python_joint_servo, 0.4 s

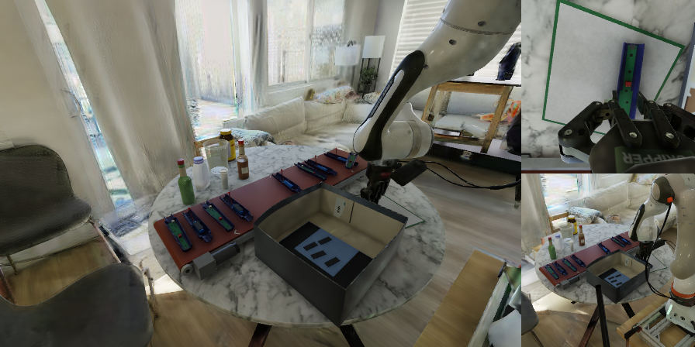R joints 4 16 -24 -145 18 159 -36, 422 -171 30, 0 0 -100, 0 100 0, 35. Camera 118 510 510, 71 -53 -46, -60 -80 -3
arm.servo_j([0.078, 0.273, -0.412, -2.532, 0.316, 2.768, -0.634])
arm.gripper.move(0.035)

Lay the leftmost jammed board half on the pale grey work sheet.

arm.servo_j([0.053, 0.298, -0.382, -2.528, 0.358, 2.794, -0.671])
arm.gripper.move(0.000)
